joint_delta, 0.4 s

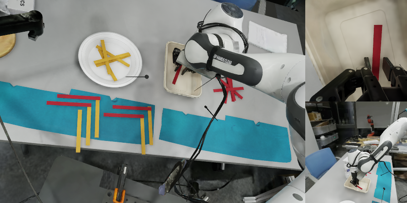R joints -34 67 40 -89 -54 132 33, 660 13 21, -4 1 -100, 7 100 1, 27. Camera 53 246 865, 45 -17 -88, 27 -91 31

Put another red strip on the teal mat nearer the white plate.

R511504488504481524521499
